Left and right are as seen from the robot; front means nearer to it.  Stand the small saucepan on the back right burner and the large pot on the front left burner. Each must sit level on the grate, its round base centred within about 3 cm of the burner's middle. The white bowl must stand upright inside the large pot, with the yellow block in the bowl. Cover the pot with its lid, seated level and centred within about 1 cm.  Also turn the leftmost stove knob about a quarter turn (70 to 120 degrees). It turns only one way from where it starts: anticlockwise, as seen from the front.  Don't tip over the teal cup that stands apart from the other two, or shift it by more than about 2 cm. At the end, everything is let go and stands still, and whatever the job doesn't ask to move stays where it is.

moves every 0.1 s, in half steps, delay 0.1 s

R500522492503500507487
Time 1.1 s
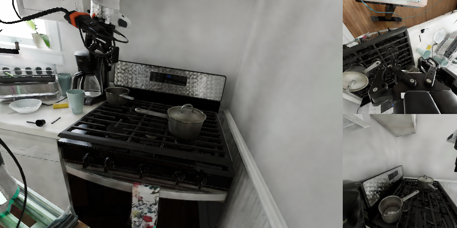C525 R426535421478596519414472542088e372456311

R499542485505498514487
R497586470511496533489
R495620460519494552500
R494648445524496565500
R494662437526500572500
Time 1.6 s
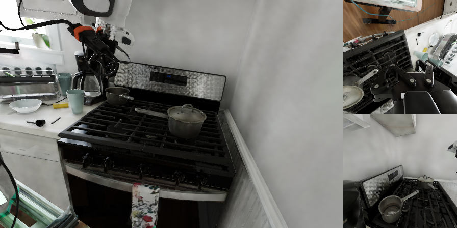C525 R425550414457587524422451539074e377456315

R494666431529506569500
R490662428528512564500
R493660426530518556500
R495660427531520551500
R503666429531522542500
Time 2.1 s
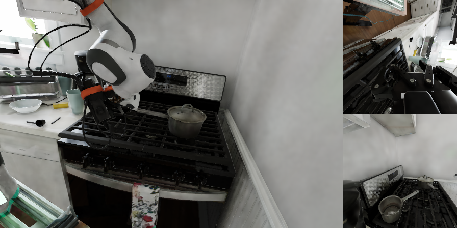C525 R422579399430556544453417531074e394458335

R508678430530522538500
R513688435531518534500
R518698443533514533500
R517700455535508535500
R514696466539502536500
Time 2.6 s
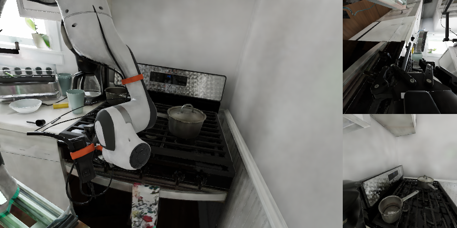C525 R421609387429531563475405520074e422480366

R514656483537498533500
R517616496536498531500
R521566507526498521500
R524528512518498510500
R522504511512498503500
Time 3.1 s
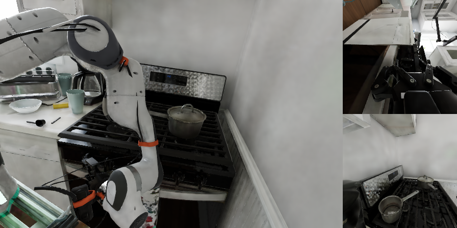C525 R421632383425508565493400504074e444513370

R520490511508500500500
R516486510506500499500
R511486507506502499500
R507488504
R503492503
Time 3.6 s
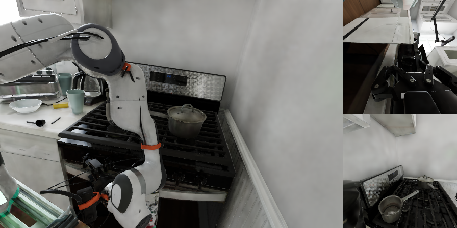C525 R423631384424507565493400502074e445516370

R502494500
R502496500
hold
hold
hold
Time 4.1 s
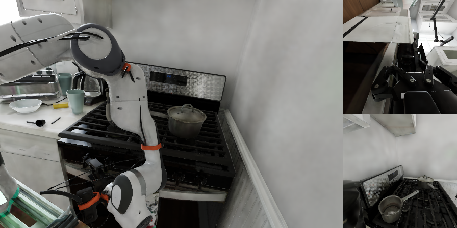C525 R423631384425506566492400501074e446516370

hold
hold
hold
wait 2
R483500510
R468498521
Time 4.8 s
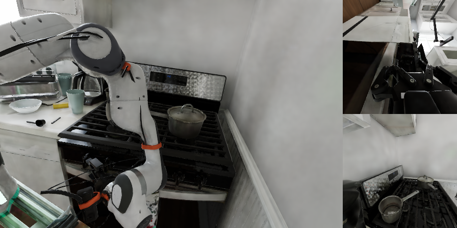C525 R423630385425506566492400500074e445516370

R460500530
R457504535
R462508532
R467508527
R479508518
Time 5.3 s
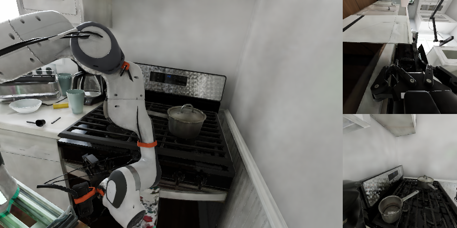C525 R416629390425503566495400499074e444514371

R489508510
R495510503
R500510502
R498508501497500497460
R498504501499500498460
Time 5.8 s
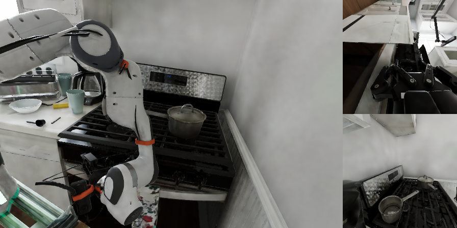C525 R415630391425505566493400500071e443513373

R498502500498498500460
R500502498500498500460
R500498498500500500460
R500496498501500502460
R500496498499498494460
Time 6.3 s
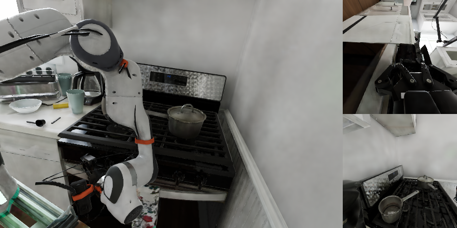C525 R415631391425507566492400501048e442512373

R500496498499496487460
R499498498497492470490
R500500498494490455490
R500500498491488442490
R500500498489486434490
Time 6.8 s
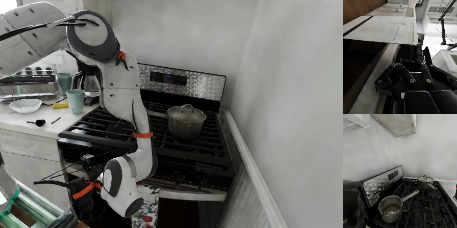C525 R415631391425517564480402503048e438507375

R500500498486484429490
R500500498485486426490
R503498497485486426490
R503498497483488426490
R503496497483488426490
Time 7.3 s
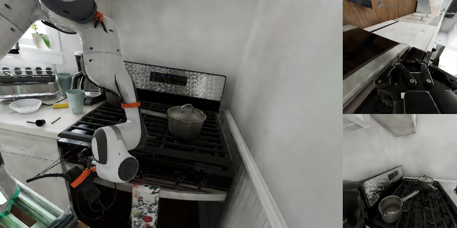C525 R415633391437557552437423508048e420484377

R505496497481490426490
R505494497479490425490
R505494497479492425490
R504492499478492429490
R504492499477494433490
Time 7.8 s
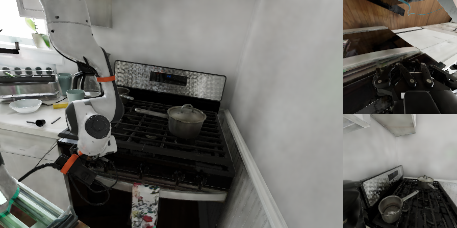C525 R417634390469587540408462511048e400469373

R502490499479496442490
R502488500483496449490
R500488500488498462490
R498488501492498471490
R498488501495498485490
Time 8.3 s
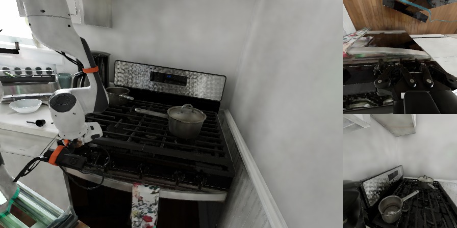C525 R418634390498596529401495512048e390466374

R496488501498498491490
R496488501
R496488501
R496488501
R496488501
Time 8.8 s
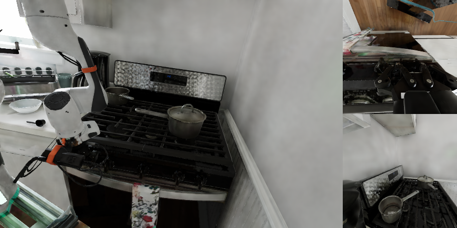C525 R418634390501596528401497512048e388466375

R496488501
R496488501
R496488501
R496488501
R496488501
R496488501
R496488501
R496488501499498498521
R496486501499498498521
R496486501499498498521
R498488508500500498513
R506470508
